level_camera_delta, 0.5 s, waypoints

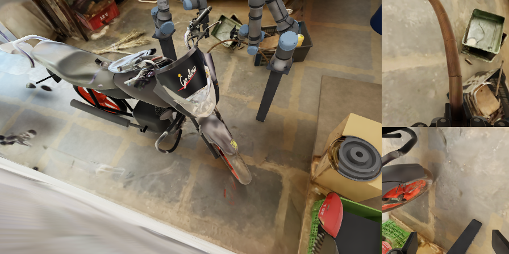R -2 1194 1511, 10 81 -58, 20 55 81, 87. L 285 1276 1526, 3 81 59, 39 -55 74, 16. Camera 2006, -11 88 47, 99 12 0

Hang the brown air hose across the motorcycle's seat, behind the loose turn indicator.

R536530556488506495500 L390496452522491500484
